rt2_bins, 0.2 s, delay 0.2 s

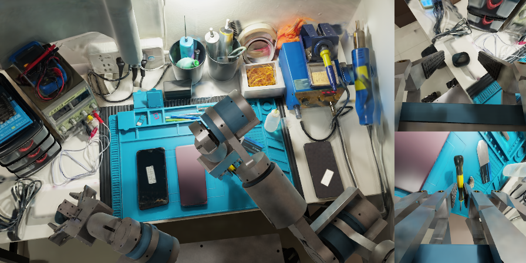R 390 -88 48, 15 -24 -96, 52 -80 29, 14. L 325 330 67, 37 53 -76, 82 -57 0, 74. Camera 59 39 1000, 42 -5 -90, -11 -99 0

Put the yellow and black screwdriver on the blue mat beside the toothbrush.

0 129 127 122 128 128 128 255 128 128 128 128 128 128 48
